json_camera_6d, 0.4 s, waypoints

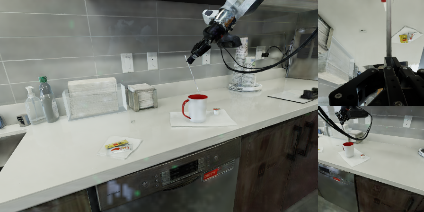R 130 -188 691, -64 76 15, 12 30 -95, 6. Camera 314, -5 -95 -31
{"arm": {"position": [0.130, -0.188, 0.691], "rotation": [0.762, 0.583, 0.282, 0.123, 0.297, -0.947], "gripper": 0.006}}

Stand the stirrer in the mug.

{"arm": {"position": [0.139, -0.101, 0.716], "rotation": [0.764, 0.578, 0.285, 0.128, 0.298, -0.946], "gripper": 0.000}}
